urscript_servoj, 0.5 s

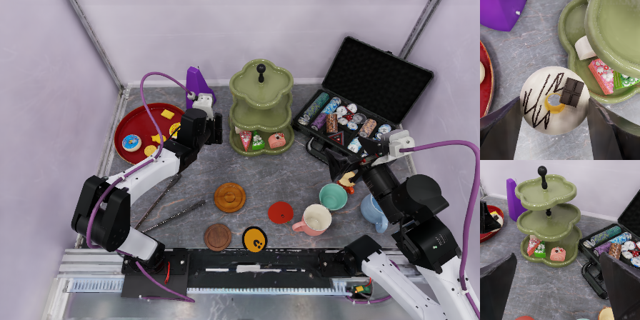R joints 30 26 52 -24 8 3, 200 -214 378, 93 37 4, 37 -93 -4, 87. L joints -27 86 55 2 -14 -11, 403 139 165, 86 -18 -48, -17 -98 6, 62. Camera -163 5 954, 49 4 -87, 2 -100 -3
servoj([0.5179, 0.4453, 0.9067, -0.4148, 0.1446, 0.0439]) # right
rq_move(0) # right
servoj([-0.4738, 1.4991, 0.9523, 0.0385, -0.2409, -0.1897]) # left
rq_move(74) # left

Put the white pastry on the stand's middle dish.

servoj([-0.5230, 1.5909, 1.0349, 0.2411, 0.0462, 0.0213]) # left
rq_move(105) # left
